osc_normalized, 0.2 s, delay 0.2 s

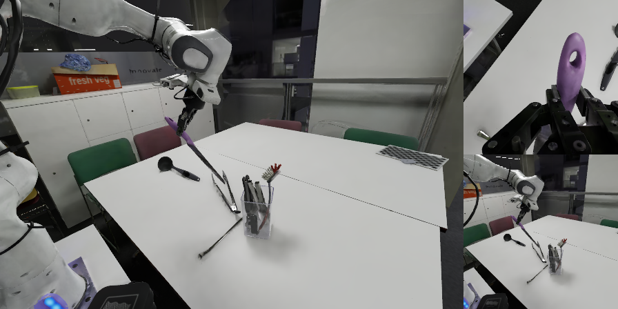R 487 38 371, -26 47 -84, 82 56 6, 25. Camera 107 -586 586, 65 64 -42, 68 -73 -6

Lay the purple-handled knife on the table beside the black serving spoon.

[-0.013, 0.151, -0.042, -0.044, -0.015, -0.012, 0.99]
